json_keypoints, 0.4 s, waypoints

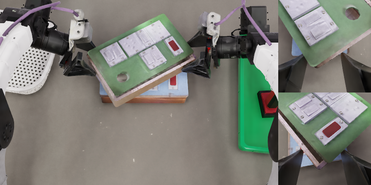R 463 -143 128, 15 93 -35, 99 -16 0, 74. L 443 111 130, -5 -89 -45, -100 3 3, 65. Camera -4 0 962, 39 -1 -92, 1 -100 2
{"right": {"points": [445.6, -253.8, 169.3, 416.8, -135.2, 128.0, 509.8, -150.2, 127.5]}, "left": {"points": [448.3, 217.7, 183.7, 400.5, 112.2, 131.2, 485.1, 109.3, 128.2]}}

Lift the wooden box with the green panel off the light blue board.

{"right": {"points": [355.6, -217.2, 204.3, 321.0, -98.5, 171.8, 408.6, -106.5, 168.8]}, "left": {"points": [391.1, 198.1, 223.3, 342.3, 90.8, 177.4, 421.8, 81.2, 185.8]}}
